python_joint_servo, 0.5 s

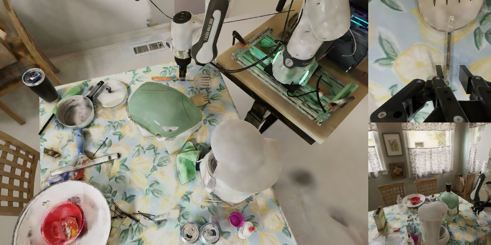R joints -46 33 0 -137 -1 171 0, 327 -337 32, -1 1 -100, 69 72 0, 28. Camera 808 215 962, -30 -34 -89, -76 65 1
arm.servo_j([-0.809, 0.570, 0.002, -2.397, -0.022, 2.976, -0.001])
arm.gripper.move(0.028)

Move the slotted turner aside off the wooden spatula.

arm.servo_j([-0.807, 0.634, 0.000, -2.352, -0.024, 3.006, -0.002])
arm.gripper.move(0.029)
